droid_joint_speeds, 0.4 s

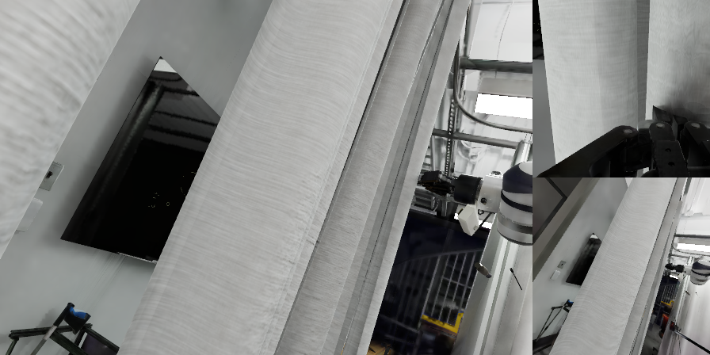R joints 65 -56 -69 -84 -9 153 -43, 550 -473 834, 100 2 0, -2 100 -2, 6. Camera 231 461 470, 65 -73 20, -74 -54 41

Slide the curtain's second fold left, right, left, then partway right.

[0.01, -0.01, 0.00, 0.01, -0.02, -0.01, 0.01, 1.00]
